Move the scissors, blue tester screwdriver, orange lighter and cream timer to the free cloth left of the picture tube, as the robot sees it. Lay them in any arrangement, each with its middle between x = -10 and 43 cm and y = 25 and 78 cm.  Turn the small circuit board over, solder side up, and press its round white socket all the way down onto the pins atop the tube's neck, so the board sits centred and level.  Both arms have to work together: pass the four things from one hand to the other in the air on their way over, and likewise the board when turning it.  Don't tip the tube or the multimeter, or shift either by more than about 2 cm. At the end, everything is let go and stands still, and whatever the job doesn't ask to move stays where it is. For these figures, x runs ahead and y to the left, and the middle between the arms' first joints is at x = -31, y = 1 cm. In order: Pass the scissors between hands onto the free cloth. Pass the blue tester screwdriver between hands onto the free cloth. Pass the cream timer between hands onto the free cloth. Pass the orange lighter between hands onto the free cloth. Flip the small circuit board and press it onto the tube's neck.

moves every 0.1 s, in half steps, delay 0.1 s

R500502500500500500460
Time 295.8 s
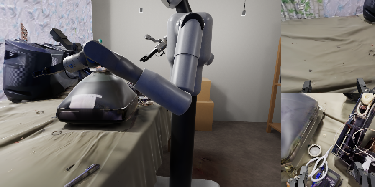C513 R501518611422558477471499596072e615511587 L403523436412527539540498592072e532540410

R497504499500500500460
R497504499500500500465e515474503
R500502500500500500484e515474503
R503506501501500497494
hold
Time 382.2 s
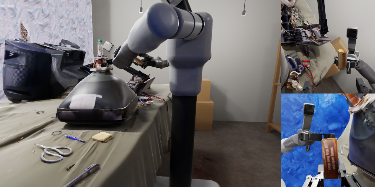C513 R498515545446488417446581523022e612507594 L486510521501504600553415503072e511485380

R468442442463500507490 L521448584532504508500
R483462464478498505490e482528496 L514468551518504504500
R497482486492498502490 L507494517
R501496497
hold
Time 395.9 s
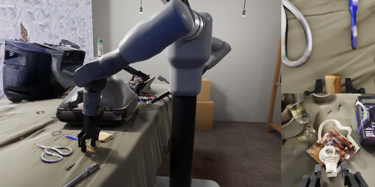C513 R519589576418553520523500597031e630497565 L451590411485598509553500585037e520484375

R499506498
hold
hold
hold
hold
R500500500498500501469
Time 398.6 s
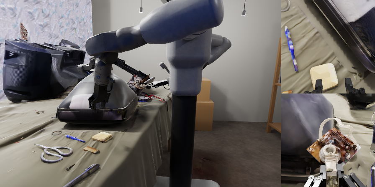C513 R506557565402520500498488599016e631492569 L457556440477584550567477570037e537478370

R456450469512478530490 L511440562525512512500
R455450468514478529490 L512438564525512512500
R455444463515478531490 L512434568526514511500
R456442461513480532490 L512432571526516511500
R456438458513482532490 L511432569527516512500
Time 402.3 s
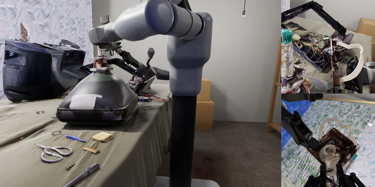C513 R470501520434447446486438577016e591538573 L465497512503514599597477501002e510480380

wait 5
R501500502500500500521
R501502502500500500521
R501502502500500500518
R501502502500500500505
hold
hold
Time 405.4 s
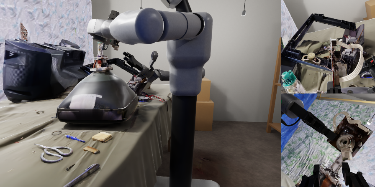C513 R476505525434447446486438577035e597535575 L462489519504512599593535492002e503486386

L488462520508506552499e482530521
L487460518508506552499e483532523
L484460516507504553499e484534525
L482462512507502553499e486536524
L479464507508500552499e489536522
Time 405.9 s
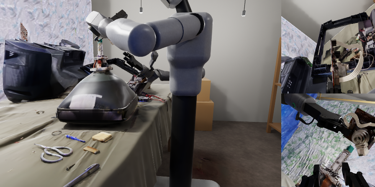C513 R476505525434447446486438577035e597535575 L458480523503509600564576491002e499494391

L474468503506498549499e492536523
L472470499504496545499e492536523
L470474496505494543499e495536523
L467478493503494539499e497534520
L465484490501492536499e497532520
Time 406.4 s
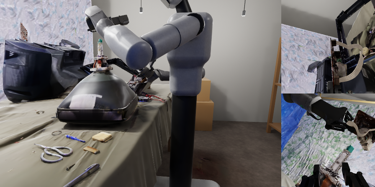C513 R476505525434447446486438577035e597535575 L451474523496507600527596494002e498502396

L465486487501490531499e501528518
L468490488500492525499e501526515
L471492489500492521499e501522515
L475494488500494516499e501518511
L484496491500496512499e502514508
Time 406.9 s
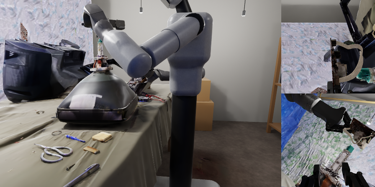C513 R476505525434447446486438577035e597535575 L443473519487506599505600494002e498508400

L488496495501496506499e501508506
L496498497e501504502
hold
hold
L501496502
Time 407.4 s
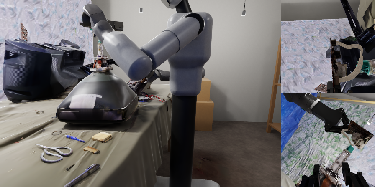C513 R476505525434447446486438577035e597535575 L441473519485506599503600495002e498510401

L501496502
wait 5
L504516500
L507532501
L506530499
L502524499
L502524499
L501526497
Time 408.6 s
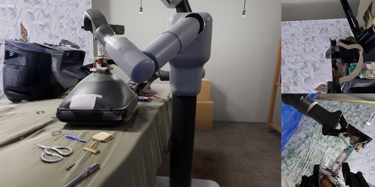C513 R476505525434447446486438577035e597535575 L442477519485505599502600495002e500512400

L501526497
L500516500
L500516500
L502518499
L502518499
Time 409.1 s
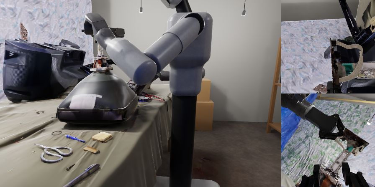C513 R476505525434447446486438577035e597535575 L442480519485505599502600496002e502513399

L502520499
L502524499
L502526499
L500522500
L500516500
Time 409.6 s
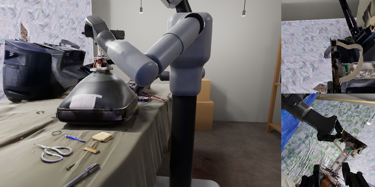C513 R476505525434447446486438577035e597535575 L442482518485504599502600497002e502514399

L500516500
L500516500
L500516500
L500516500
L500516500
L500516500
L501508502495500498540
L501498502495500498540
L501496502497502499540
L500500500500502500522
L497506499500500500509
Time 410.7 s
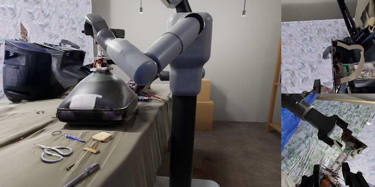C513 R476505525434447446486438577035e597535575 L443481519486506599502600495049e502513398

L500506500
L506480460
L513454420
L503464435
L497490479
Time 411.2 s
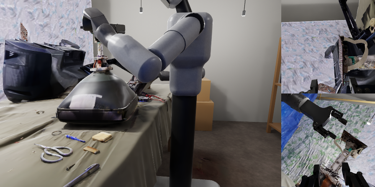C513 R476505525434447446486438577035e597535575 L444475508485505599502600495051e505510394

hold
hold
hold
hold
hold
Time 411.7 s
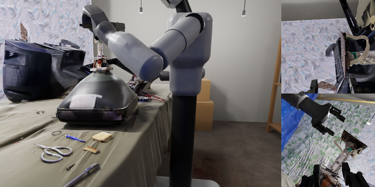C513 R476505525434447446486438577035e597535575 L444475508485505599502600495051e505509393

hold
hold
hold
hold
hold
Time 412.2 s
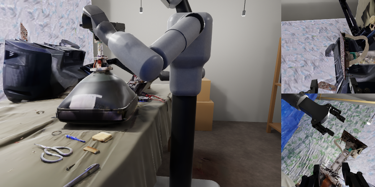C513 R476505525434447446486438577035e597535575 L444476509486506599502600495051e505509393

hold
hold
hold
hold
hold
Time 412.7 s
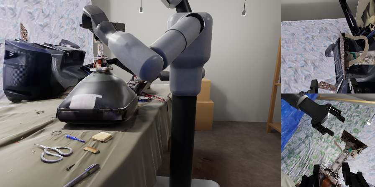C513 R476505525434447446486438577035e597535575 L444476509486506599502600495051e505509393

done
